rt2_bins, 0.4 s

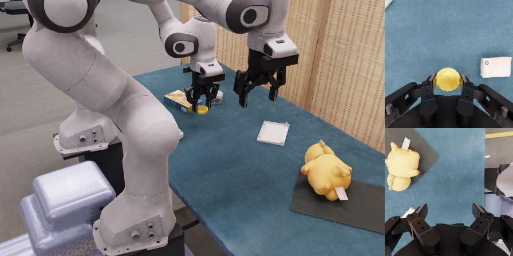R 330 -253 299, 0 3 -100, -100 4 0, 85. L 372 127 92, -1 1 -100, -100 0 1, 43. Camera -266 -999 786, 40 75 -52, 88 -47 0

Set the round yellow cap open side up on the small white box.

0 128 128 128 128 128 128 0 81 125 131 128 128 128 245
